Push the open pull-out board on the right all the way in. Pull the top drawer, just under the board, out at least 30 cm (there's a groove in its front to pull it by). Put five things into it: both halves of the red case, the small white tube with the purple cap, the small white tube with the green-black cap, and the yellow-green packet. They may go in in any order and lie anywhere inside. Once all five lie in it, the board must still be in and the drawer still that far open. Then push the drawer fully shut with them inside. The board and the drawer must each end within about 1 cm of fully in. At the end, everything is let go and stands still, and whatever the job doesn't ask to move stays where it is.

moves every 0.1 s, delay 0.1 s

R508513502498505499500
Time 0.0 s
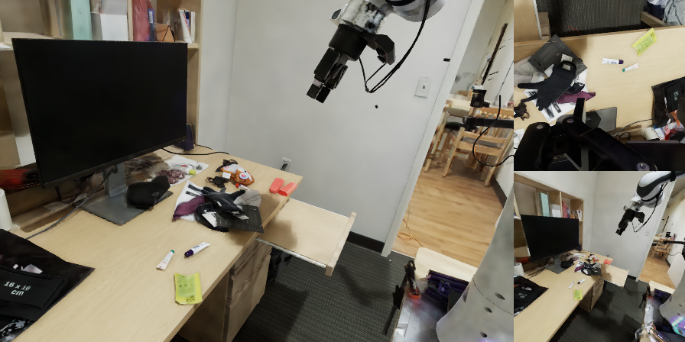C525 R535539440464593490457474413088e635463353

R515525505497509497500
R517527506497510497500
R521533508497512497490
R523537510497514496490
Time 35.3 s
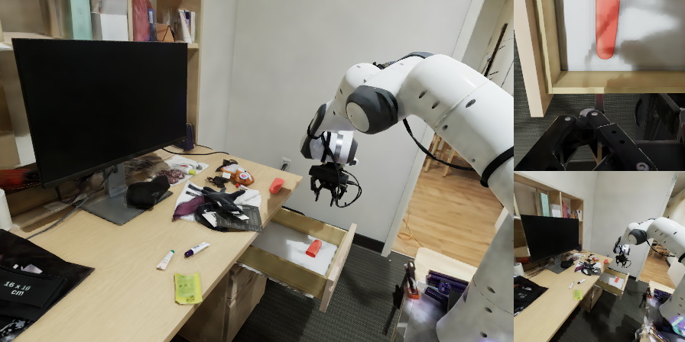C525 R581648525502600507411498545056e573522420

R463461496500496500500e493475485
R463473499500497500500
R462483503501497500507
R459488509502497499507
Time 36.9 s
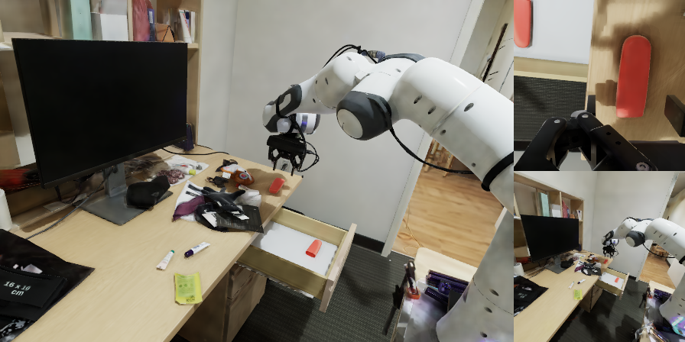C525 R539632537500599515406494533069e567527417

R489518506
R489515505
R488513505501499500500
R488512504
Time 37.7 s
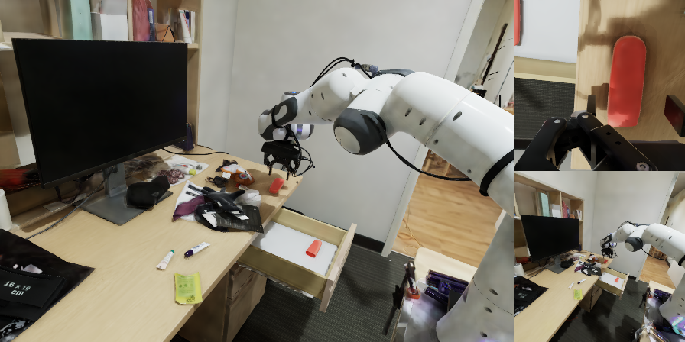C525 R536638539501599517406495533069e568534419

R495505501
R495504501
R494504500
R495504500
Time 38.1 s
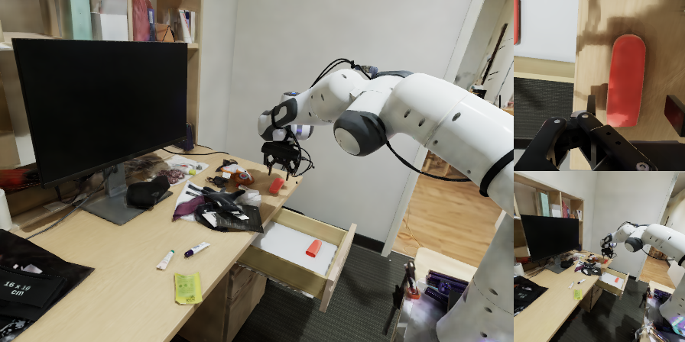C525 R536638539500599517406495533069e568535419

R496503499
R498502500
hold
hold
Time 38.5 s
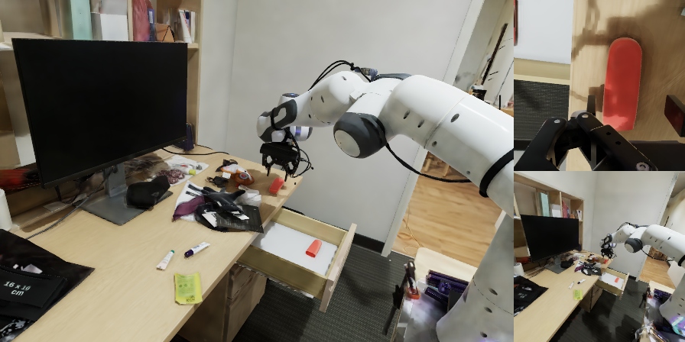C525 R534639539500599516405495532069e568536420

hold
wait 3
R499509502
R498516505500499500500
R498520507
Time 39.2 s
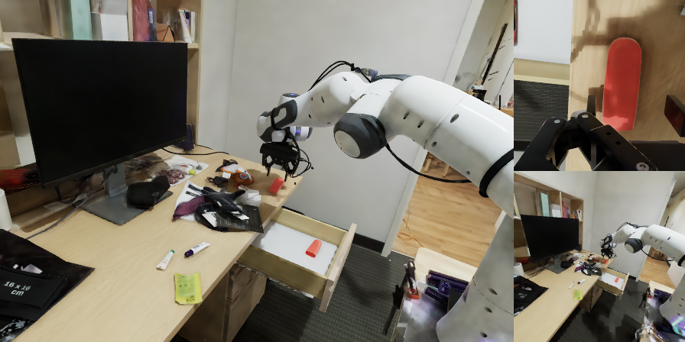C525 R534640539500599516405495532069e569538420

R499521506
R500519504
R499516502
R498510502
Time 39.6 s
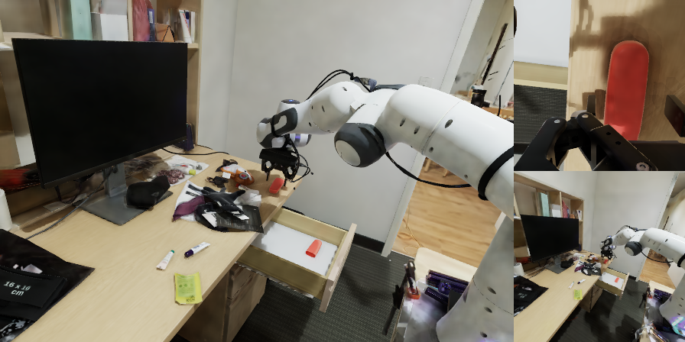C525 R535646539500599515405495532069e570542422

R498507501
R499507501
R499508500
R500509500
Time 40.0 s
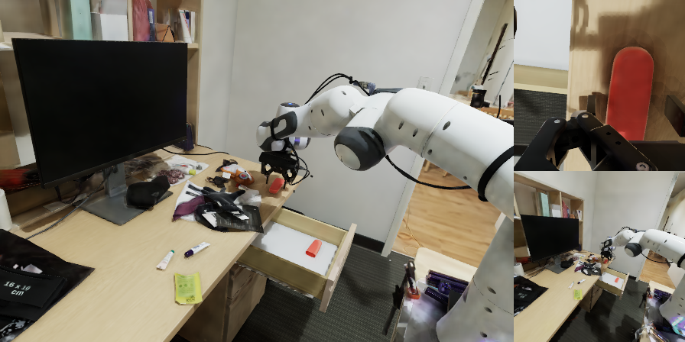C525 R535648539500599515405496532069e571544422

R500508501
R500505503502500501460
R499503504502500501460
R499501504502500501460
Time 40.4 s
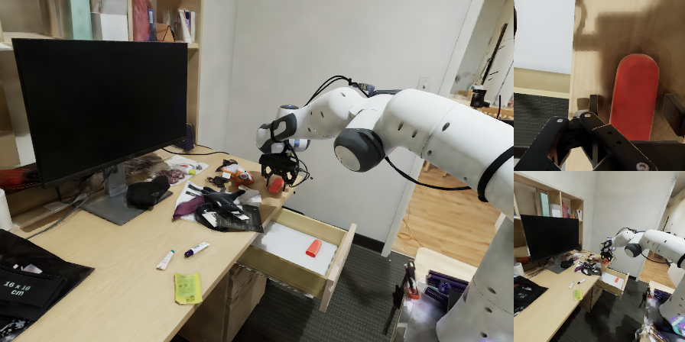C525 R535649538501599514405496531055e571545422

R499503503502500501460
R499504502502500501460
R499505501502500501460
R499505501502500501460
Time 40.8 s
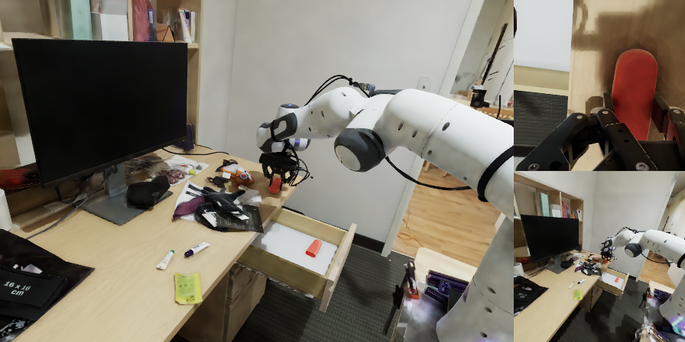C525 R535649539500599515405496531040e571545422

R499505501501500501460
R500505500
R500505500
R500505500
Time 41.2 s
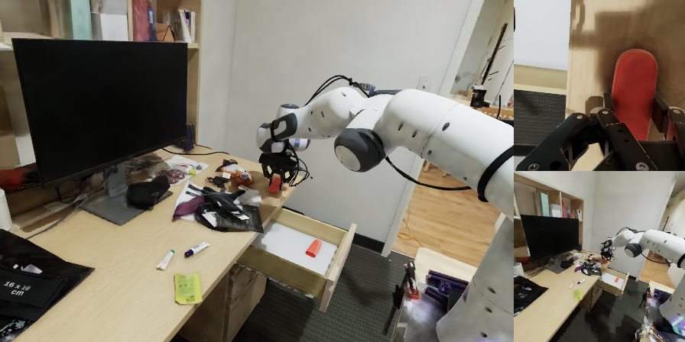C525 R535649539500599516405495531040e571544422

R500505499
R500505499
R500505499
R500505499
R500505499
R500505499
R500505499
R500505499
R500505499
R501490498
R502475498
R516462490501501502490
R529449482501503504490
R539455472501503505490
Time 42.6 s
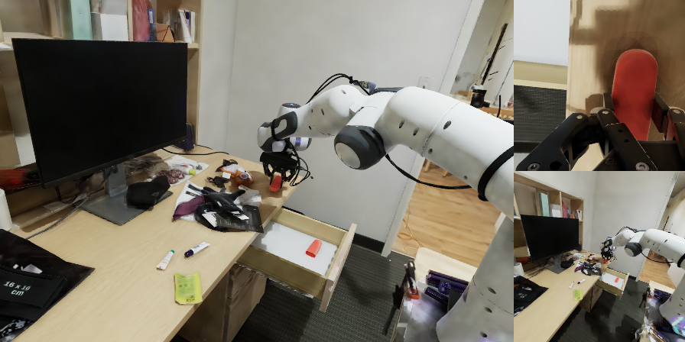C525 R537645541499598519406492533040e570539421

R546466463500503506490
R548478457499503506490
R547488454499503506490
R545492454499503506490
